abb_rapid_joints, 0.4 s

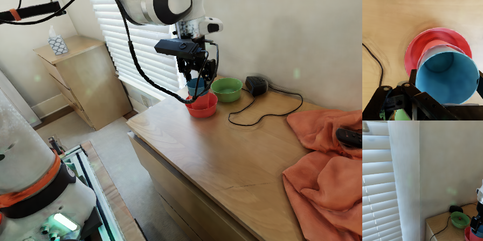R joints 9 9 0 -137 0 146 -2, 498 79 108, -1 -1 -100, -18 98 -1, 77. Camera 138 -408 450, 38 69 -62, 79 -58 -17
MoveAbsJ [9.2,8.7,-0.2,-136.6,0.0,146.3,-1.8], vmax, fine, tool0;
g_MoveTo 76.5;

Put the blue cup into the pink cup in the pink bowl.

MoveAbsJ [9.2,9.2,-0.1,-137.8,0.0,148.4,-2.0], vmax, fine, tool0;
g_MoveTo 36.8;
